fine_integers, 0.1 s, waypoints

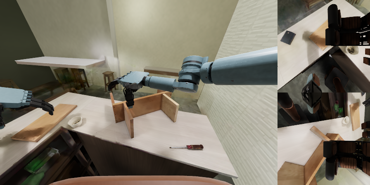R 427 65 309, 1 0 -100, -85 -53 0, 141, tips -80 -45 123, -123 -201 95, -99 -215 89, -14 -82 62, 5 -92 53. L 368 585 232, -22 43 -88, 84 -38 -39, 144, tips -81 48 121, -116 207 91, -91 221 84, -12 82 60, 8 92 54. Base. Camera 50 1 561, 86 0 -50, 0 -100 0
42710,6533,30909,-27445,15223,-68,14076,-8014,-4486,12340,-12344,-20108,9467,-9906,-21496,8889,-1409,-8154,6184,547,-9192,5308,36819,58468,23205,-22653,-13635,-490,14354,-8143,4787,12059,-11579,20661,9057,-9138,22057,8409,-1210,8212,5997,833,9182,5356,0,0,0

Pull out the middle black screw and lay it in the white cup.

42573,6466,30992,-27469,15198,-32,14500,-8011,-4502,12336,-12323,-20077,9499,-9884,-21462,8926,-1409,-8144,6160,546,-9179,5273,36787,58501,23213,-22684,-13684,-386,14460,-8116,4881,12036,-11533,20581,9136,-9094,21976,8498,-1213,8253,6091,833,9154,5280,0,0,13
